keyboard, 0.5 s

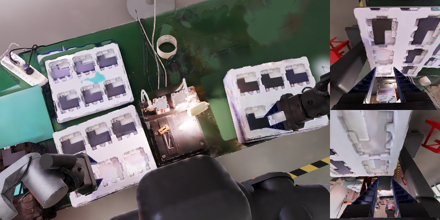R 367 927 203, -43 90 -10, 22 -1 -98, 38. L -223 911 30, 19 98 7, -36 0 93, 53. Camera 1085, 0 97 26, 100 0 0

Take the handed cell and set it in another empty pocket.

R> a69 f1 s23 k1 q1 j4 x15 L> d27 r7 w11 k2 j4
